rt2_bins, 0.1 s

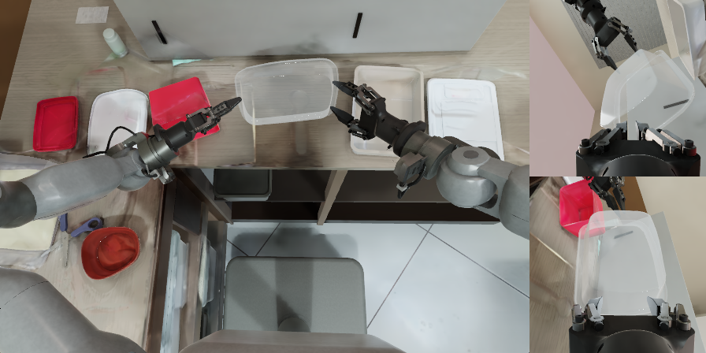R 546 -88 215, 68 68 -29, 39 1 92, 67. L 542 123 212, 46 -87 17, 36 1 -93, 14. Camera 148 4 918, 30 7 -95, 2 -100 -7

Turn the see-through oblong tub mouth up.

0 128 128 128 128 115 131 68 127 128 128 132 115 122 214
